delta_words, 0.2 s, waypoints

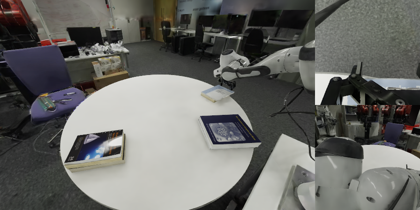R 562 539 941, 34 92 22, 53 1 -85, 87. Camera 562, -2 60 80, 100 3 0

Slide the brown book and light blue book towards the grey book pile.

R left 34 down 4 near 26 tipnear 3 tipleft 3 open 1
